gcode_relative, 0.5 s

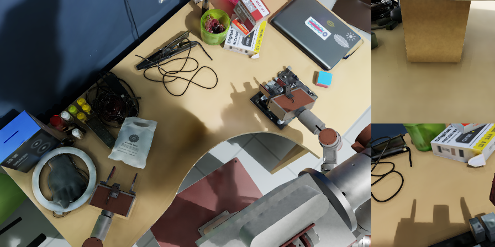R 397 -416 151, 94 2 -34, -9 -95 -31, 84. L 419 232 50, 63 -75 -22, -76 -64 1, 83. Camera 127 151 1406, 24 -16 -96, -53 -85 1

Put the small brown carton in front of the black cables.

T2 G91 G1 X-10.7 Y11.3 Z10.8 A0.0 B0.0 C0.0 S84.0
